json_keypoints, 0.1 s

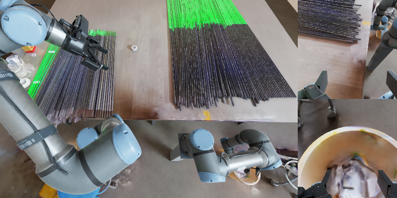R -129 -952 308, -32 -51 -80, -85 53 1, 70. L 265 144 1342, 11 -63 -77, -98 -17 0, 87. Camera -155 -43 1789, 46 2 -89, 1 -100 -2
{"right": {"points": [-90.4, -891.0, 404.2, -91.1, -975.7, 307.9, -167.6, -927.6, 308.6]}, "left": {"points": [250.8, 219.7, 1433.9, 211.9, 134.3, 1341.9, 317.4, 153.0, 1342.2]}}

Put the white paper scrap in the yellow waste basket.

{"right": {"points": [-90.0, -882.5, 466.9, -82.7, -952.5, 359.7, -157.2, -901.7, 359.5]}, "left": {"points": [251.0, 219.5, 1434.0, 211.8, 134.4, 1341.8, 317.5, 153.0, 1342.2]}}
